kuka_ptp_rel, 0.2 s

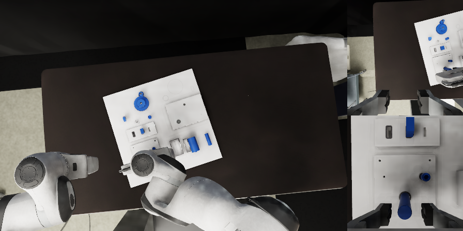R joints 28 27 15 -133 -17 158 91, 358 120 51, -1 0 -100, 21 -98 -1, 40. L joints 1 -24 13 -151 8 128 55, 381 350 291, 1 2 -100, -3 -100 -2, 37. Camera 402 23 1285, 10 -1 -99, -10 -99 0

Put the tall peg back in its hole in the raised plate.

R: PTP_REL {A1 0.23, A2 0.37, A3 -0.25, A4 0.13, A5 -0.12, A6 0.26, A7 0.10}
R: GRIP(41.9)
L: GRIP(36.5)
